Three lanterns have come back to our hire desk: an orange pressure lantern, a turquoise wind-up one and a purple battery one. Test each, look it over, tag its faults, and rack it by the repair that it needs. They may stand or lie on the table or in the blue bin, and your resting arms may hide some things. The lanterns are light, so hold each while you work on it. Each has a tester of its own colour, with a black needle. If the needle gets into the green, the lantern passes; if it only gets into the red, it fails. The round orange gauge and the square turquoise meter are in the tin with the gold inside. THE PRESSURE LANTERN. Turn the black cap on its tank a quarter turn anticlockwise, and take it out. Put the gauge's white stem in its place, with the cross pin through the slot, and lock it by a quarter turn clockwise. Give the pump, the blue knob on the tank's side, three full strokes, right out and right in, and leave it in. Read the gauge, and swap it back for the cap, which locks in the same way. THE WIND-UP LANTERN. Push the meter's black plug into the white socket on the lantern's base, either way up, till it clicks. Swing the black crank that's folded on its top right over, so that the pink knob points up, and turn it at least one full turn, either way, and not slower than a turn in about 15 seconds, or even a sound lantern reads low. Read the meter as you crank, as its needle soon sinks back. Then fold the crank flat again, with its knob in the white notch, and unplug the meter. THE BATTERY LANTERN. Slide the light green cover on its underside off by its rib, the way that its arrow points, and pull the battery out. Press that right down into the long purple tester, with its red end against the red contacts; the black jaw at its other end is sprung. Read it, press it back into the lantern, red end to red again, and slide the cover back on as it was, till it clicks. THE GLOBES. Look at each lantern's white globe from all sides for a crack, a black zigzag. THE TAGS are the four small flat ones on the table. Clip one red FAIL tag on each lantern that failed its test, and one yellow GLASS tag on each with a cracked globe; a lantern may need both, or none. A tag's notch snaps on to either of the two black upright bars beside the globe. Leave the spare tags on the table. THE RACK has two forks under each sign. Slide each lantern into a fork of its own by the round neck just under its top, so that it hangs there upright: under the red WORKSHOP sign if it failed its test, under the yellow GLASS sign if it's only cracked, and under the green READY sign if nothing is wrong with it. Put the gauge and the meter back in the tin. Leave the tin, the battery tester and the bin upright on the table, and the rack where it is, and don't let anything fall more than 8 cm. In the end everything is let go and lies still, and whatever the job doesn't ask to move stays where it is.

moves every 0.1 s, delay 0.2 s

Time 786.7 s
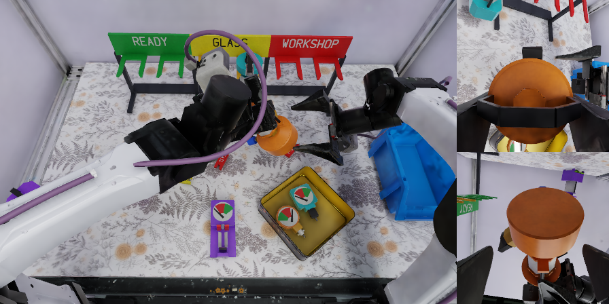C560 R540631342419558511498515401098 L516613340537543582583445492077

R498498495497500502500
R500501497
R501502498
hold
hold
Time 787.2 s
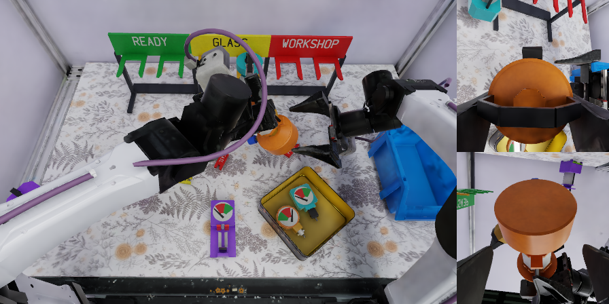C560 R539630339417555509498513401098 L516613340537543582583445491077

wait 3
R500505502500499498500
R499509504499498496500
R495511504499498496500
R492513505500498496500
R486518507501499496500
R483522509501499496500
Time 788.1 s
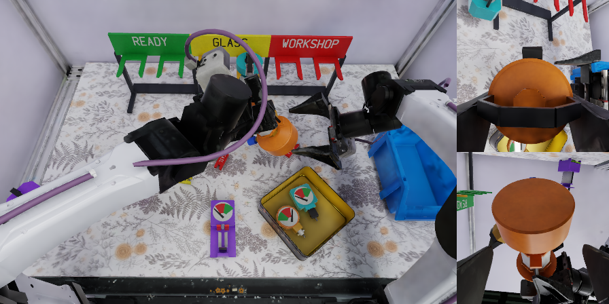C560 R538630338417555507499511401098 L516613340537543582583445491077

R483525510500500496500
R485525510500501496500
R488524510500502497500
R492523509500502496500 L501498500
R492520508500501496500 L502497501
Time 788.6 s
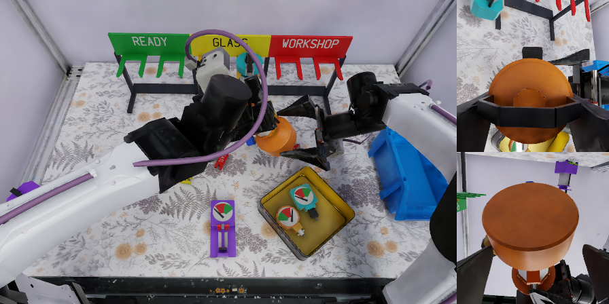C560 R532632338417555506501511401098 L515613340536544582584447492077

R492518508500500496500 L502495501
R491519507500500497500 L502495501
R489520506 L502495501
R488522505499499497500 L503496501
R489521504499499497500 L503495501501501497490
